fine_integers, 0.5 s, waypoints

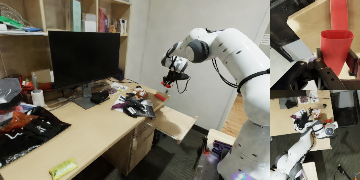R 601 554 135, 21 31 -93, -85 52 -1, 40. Camera -580 163 603, 78 47 -42, 55 -83 11
60086,55366,13474,-13635,24338,2489,3972

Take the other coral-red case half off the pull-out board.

64157,55535,2271,-13812,24344,2636,19
